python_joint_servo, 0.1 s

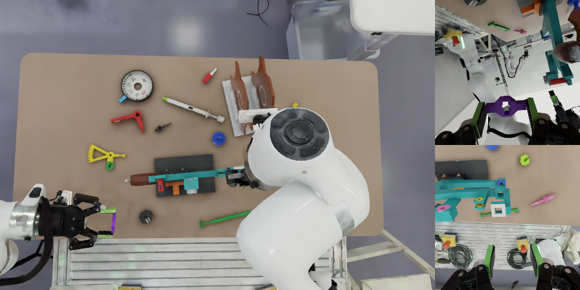R joints -7 7 41 -86 1 82 30, 452 -116 332, -20 -2 -98, 9 -100 0, 48. L joints 115 69 -99 -160 -12 133 -67, 341 235 185, -8 -97 -24, 98 -12 17, 53. Camera 476 10 1020, 8 -6 -99, 0 -100 6
right.servo_j([-0.122, 0.117, 0.716, -1.507, 0.012, 1.428, 0.532])
right.gripper.move(0.048)
left.servo_j([2.000, 1.196, -1.735, -2.793, -0.214, 2.314, -1.168])
left.gripper.move(0.053)

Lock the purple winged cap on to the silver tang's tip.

right.gripper.move(0.049)
left.servo_j([1.953, 1.222, -1.635, -2.735, -0.229, 2.306, -1.151])
left.gripper.move(0.014)
